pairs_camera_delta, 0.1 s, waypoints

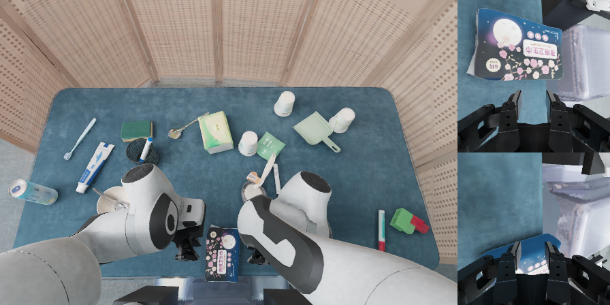R 70 290 715, -34 70 62, -4 65 -76, 32. L -99 281 716, 28 73 62, -4 65 -75, 32. Camera 856, 1 -36 -93

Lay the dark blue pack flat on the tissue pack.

R: position x=-3 y=+7 z=+17 rotation rx=+0.3 ry=+0.0 rz=+0.0 grip=+1 | L: position x=+2 y=+7 z=+16 rotation rx=+0.6 ry=+0.1 rz=+0.2 grip=+1
